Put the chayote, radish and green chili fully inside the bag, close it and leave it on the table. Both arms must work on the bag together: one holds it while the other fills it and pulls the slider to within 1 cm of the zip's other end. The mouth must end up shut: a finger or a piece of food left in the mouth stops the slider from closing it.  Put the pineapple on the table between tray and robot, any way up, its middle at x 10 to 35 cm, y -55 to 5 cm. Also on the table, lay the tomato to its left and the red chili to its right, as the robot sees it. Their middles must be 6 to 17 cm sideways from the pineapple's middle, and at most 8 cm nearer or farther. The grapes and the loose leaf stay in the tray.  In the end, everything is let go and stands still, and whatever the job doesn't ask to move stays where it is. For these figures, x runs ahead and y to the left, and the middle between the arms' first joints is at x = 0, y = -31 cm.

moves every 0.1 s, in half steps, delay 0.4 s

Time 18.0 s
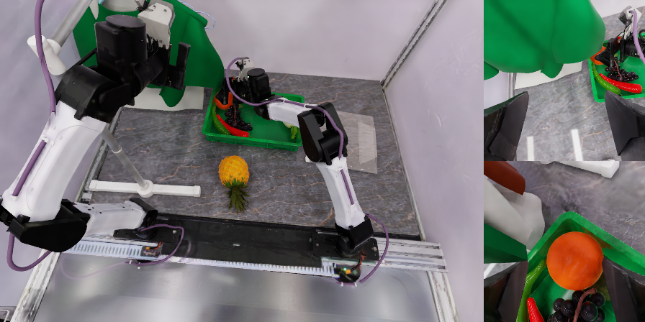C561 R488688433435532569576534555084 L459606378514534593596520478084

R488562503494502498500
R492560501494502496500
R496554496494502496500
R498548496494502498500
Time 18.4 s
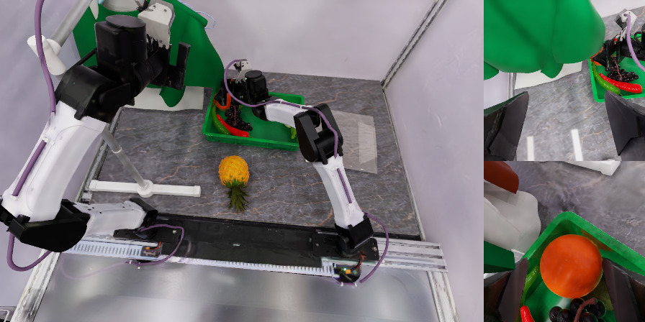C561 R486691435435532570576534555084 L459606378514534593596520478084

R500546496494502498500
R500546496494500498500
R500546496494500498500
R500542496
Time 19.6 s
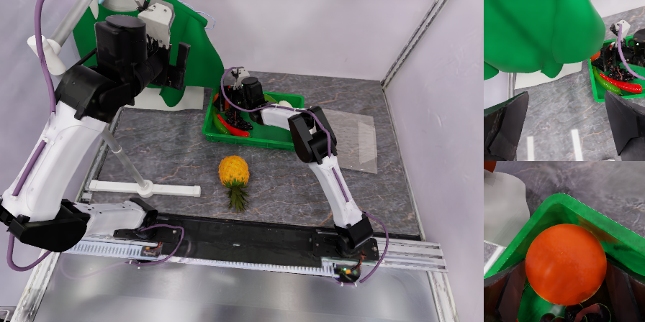C561 R485700435436535569577535553084 L459606378514534593596520478084

R502492502
R502494502
R502494502
R502494502
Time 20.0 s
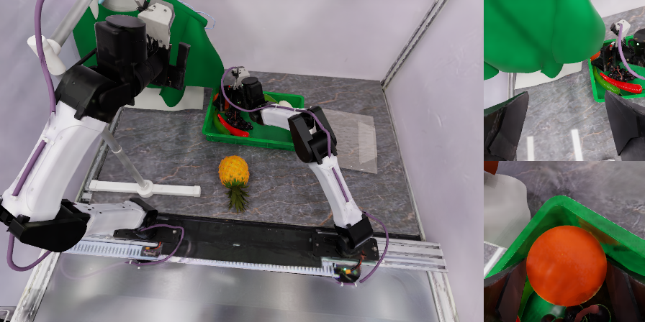C561 R485700435436535569577535554084 L459606378514534593596520478084

R502494502
R502494502
R502494502
R500494500
R500494500
R500494500
R502494502500500500460
R500494500500500500460
R500494500500500500460
R500494500502500500460
R500494500500500500460
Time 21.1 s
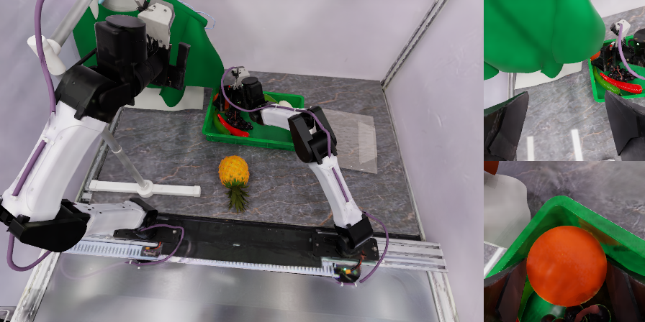C561 R485700435436535569577535553081 L459606378514534593596520478084

R500496500
R500494500
R500484500504496502490
R498472500510492501490
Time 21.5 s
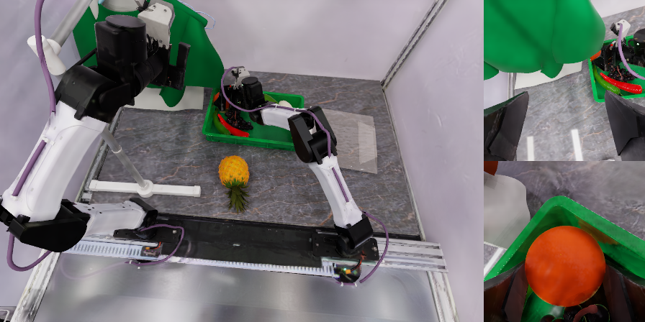C561 R485700435436535569577535553076 L459606378514534593596520478084

R496460498514486503490
R492446497518480505490
R492444497522476504490
R492448495522474504490
R489458491522468500490
R487466489520462498490
R489474489520458496490
R489472491520454494490
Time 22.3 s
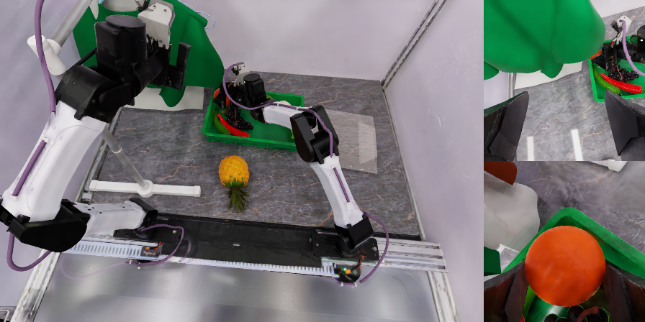C561 R485694435432530567573532560076 L459606378514534593596520478084

R498480496520456496490
R506500496516458497490
R526518504508470503490
R543534513503480510490
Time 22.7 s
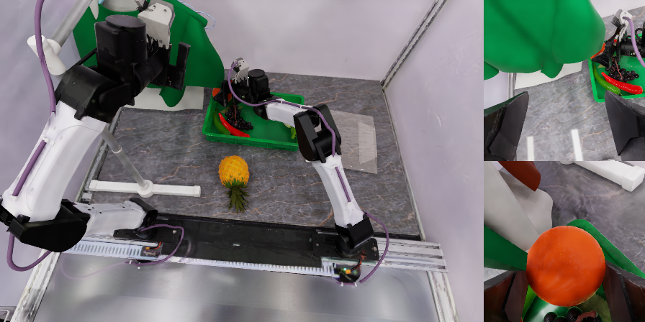C561 R484688435422524559563527573076 L459606378514534593596520478084

R554538520499490516490
R558532526500494520490
R566518519495500514490
R571508511491504509490
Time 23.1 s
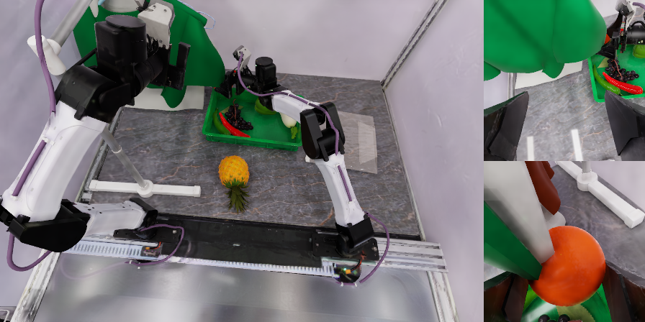C561 R485677436414515548550518585076 L459606378514534593596520478084

R570494493486510501490
R568462477486516497490
R535434433488528495490
R506428401487540491490
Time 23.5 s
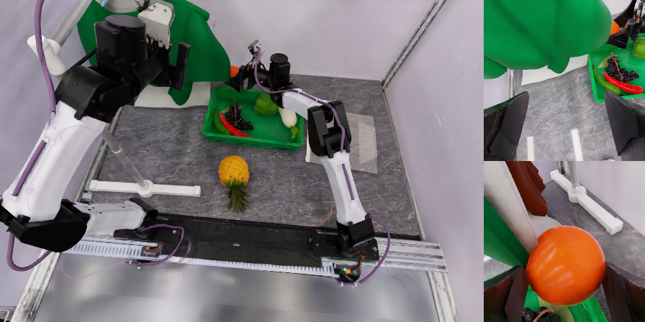C561 R495674442413506549549519585076 L459606378514534593596520478084

R476454367483550487490
R448478352481556487490
R440510348475560486490
R453532355473568484490
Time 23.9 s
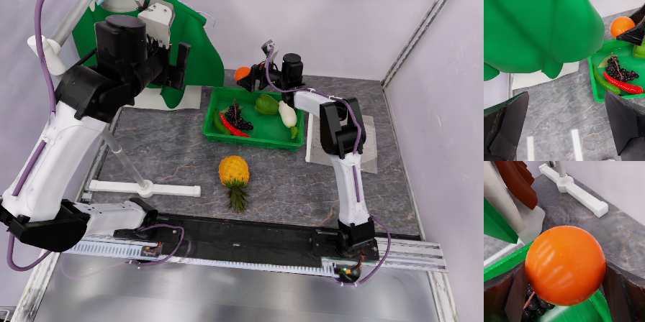C561 R506670437418512556557525578076 L459606378514534593596520478084

R462548369470572480490
R466560372468576478490
R462574375468574478490
R460586375468574476490
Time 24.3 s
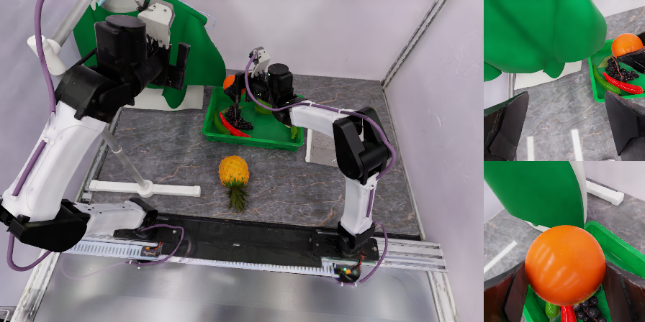C561 R495659411431518570572525565076 L459606378514534593596520478084

R455582383472572476490
R447576390478572476490
R458604403478566472490
R479632409477562468490
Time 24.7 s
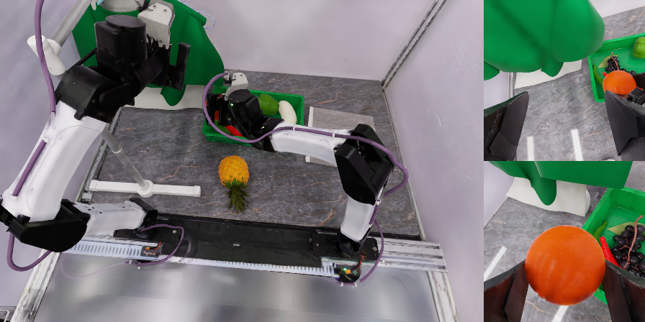C561 R481661387451531582587527542076 L459606378514534593596520478084

R509654433481552465490
R526658452487544465490
R540652471494534468490
R537640481498528472490
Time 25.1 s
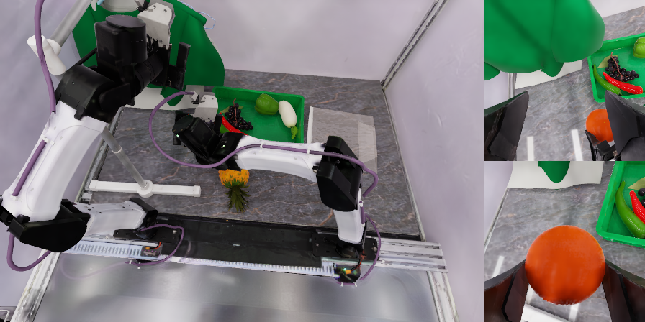C561 R464662367471540587594530517076 L459606378514534593596520478084

R533620489500520478490
R526604494503514482490
R524590498505510484490
R524584498507508481490
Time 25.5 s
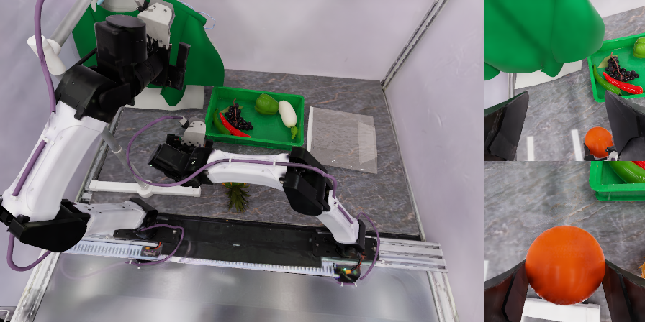C561 R462679359489550586597523499076 L459606378514534593596520478084

R526586498507506481490
R528588498504506480490
R528580496504504478490
R526568498504504480490
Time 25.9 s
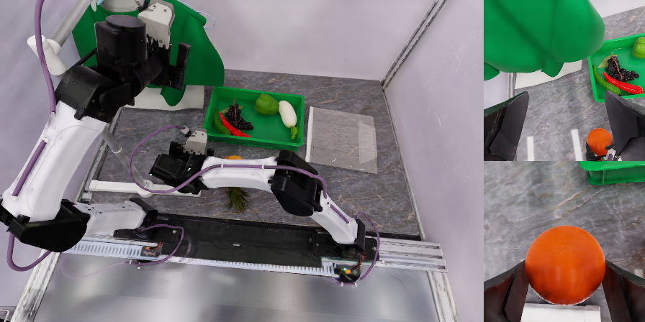C561 R462687358494551586597523493076 L459606378514534593596520478084

R528562498504504480490
R530560496504504478490
R532562496504504478490
R532560496504504476490
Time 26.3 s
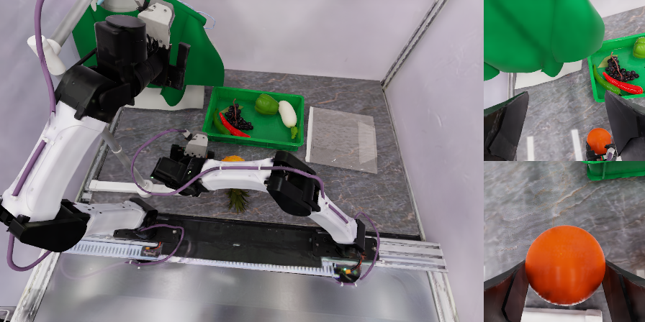C561 R462691358494551586597523493076 L459606378514534593596520478084

R528556496502504478490
R520540496501502484490
R514516497501502492490
R508494499
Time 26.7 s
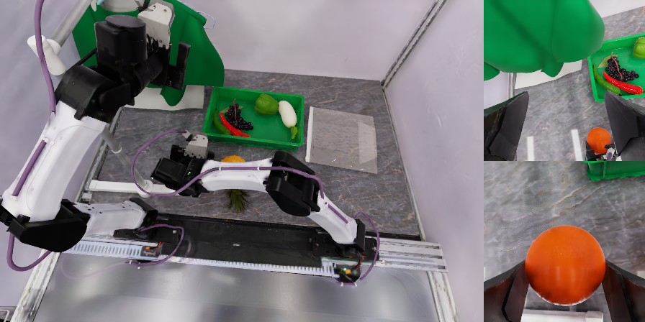C561 R463693358495550587597522493076 L459606378514534593596520478084

R502488502
R500488500
R498490500
R498490500
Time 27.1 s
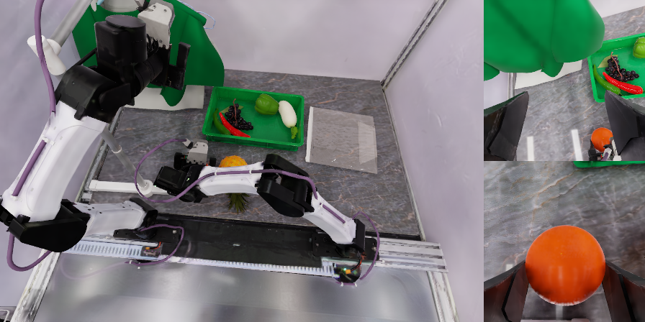C561 R466700358500549587599514492076 L459606378514534593596520478084

R498490500
R496490500
R498490500
R498490500
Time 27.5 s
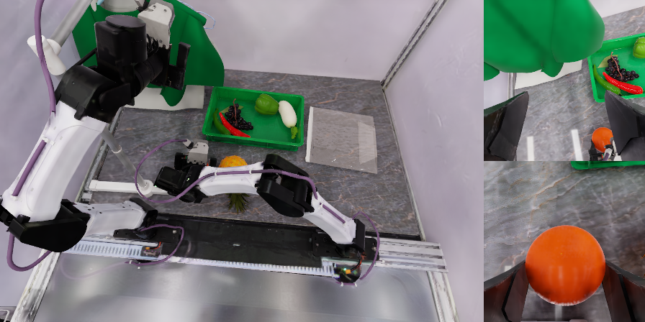C561 R466700358501549587599513491076 L459606378514534593596520478084

R498490500
R496490500
R496490500
R496490500
R498492500
R498496500
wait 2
R500504500
R500504500
